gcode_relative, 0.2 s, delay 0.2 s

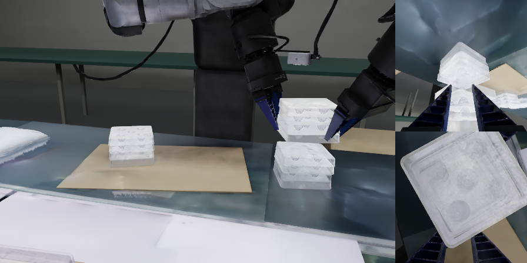R 229 147 114, 14 42 -89, 95 -32 0, 35. L 290 253 117, -29 -36 -89, 78 -63 0, 37. Camera 942 138 318, -92 -23 -31, -24 97 1

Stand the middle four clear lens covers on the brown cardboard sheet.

T1 G91 G1 X4.0 Y-16.2 Z0.3 A0.0 B0.0 C0.0 S30.1
T2 G91 G1 X3.3 Y-16.3 Z-0.3 A0.0 B0.0 C0.0 S31.4
